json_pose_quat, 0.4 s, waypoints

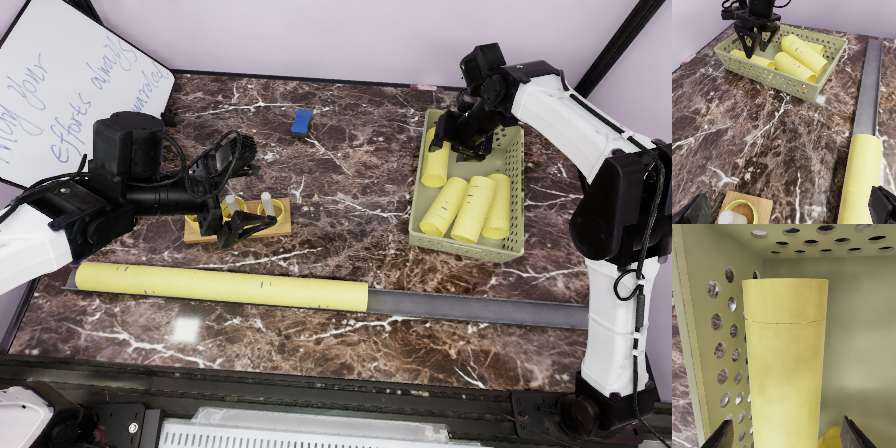R 501 -250 73, 21 19 -96, -21 -95 -23, 60. L 309 103 219, 27 -84 -47, -95 -31 1, 90. Camera 0 5 724, 45 -3 -89, -2 -100 2
{"right": {"position": [0.501, -0.250, 0.073], "rotation": [0.108, -0.983, 0.118, -0.095], "gripper": 0.060}, "left": {"position": [0.309, 0.103, 0.219], "rotation": [0.307, 0.695, -0.501, 0.414], "gripper": 0.090}}

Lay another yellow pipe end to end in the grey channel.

{"right": {"position": [0.506, -0.246, 0.043], "rotation": [0.106, -0.983, 0.116, -0.095]}, "left": {"gripper": 0.091}}
